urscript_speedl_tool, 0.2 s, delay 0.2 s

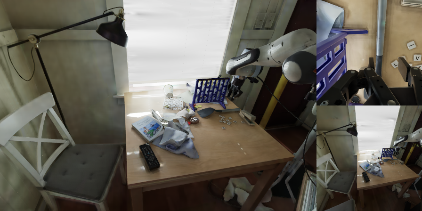R 531 531 986, -3 99 14, 20 15 -97, 44. Camera 671, 1 53 85, 100 -3 0

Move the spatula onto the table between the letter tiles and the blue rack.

speedl(in_tool([-0.002, -0.001, 0.000, 0.00, 0.00, 0.00]), a=5)
rq_move(128)
